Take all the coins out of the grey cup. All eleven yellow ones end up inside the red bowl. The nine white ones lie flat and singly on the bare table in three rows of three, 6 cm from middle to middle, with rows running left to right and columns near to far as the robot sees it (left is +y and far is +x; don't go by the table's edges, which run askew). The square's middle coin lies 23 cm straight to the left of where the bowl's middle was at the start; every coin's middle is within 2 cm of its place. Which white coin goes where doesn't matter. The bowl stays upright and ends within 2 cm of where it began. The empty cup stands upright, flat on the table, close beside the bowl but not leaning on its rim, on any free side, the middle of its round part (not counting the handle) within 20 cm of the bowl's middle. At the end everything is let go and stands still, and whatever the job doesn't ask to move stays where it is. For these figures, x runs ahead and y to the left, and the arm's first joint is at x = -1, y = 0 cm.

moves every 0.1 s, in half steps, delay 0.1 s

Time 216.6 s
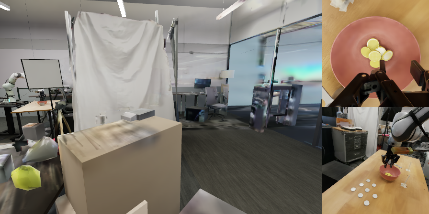C512 R000625999501600501543499590040e000499999

R375520638499536501500
R378520630497528500500
R384516624499524499500
R385512623499522499500
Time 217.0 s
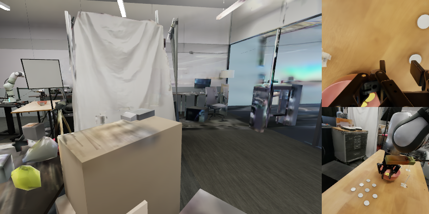C512 R000629999499600500557500582040e000493999

R388510623499520499500
R389510625499520499500
R391512626499518499505
R392512627499518499505
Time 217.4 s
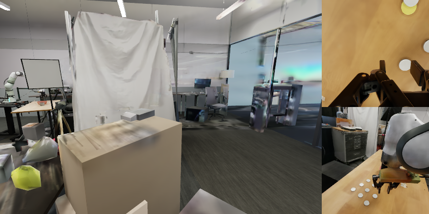C512 R000632999499600500563500577041e000491999

R401530616500518497505
R410548605500516497500
R438568565499512499500
R464584532499510499500
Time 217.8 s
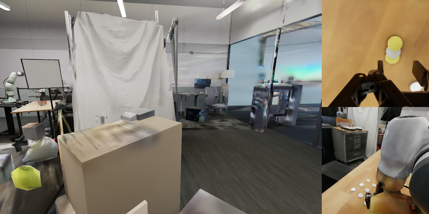C512 R000636999500600501568500574046e000491999

R486574505499508499500
R496558496499508499500
R501538499500506500500
R503524506501506499500e517514500
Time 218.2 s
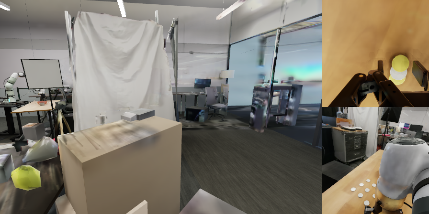C512 R000646999500600499569501573046e000495999

R503516506
R501516504
R501514501
R500512503
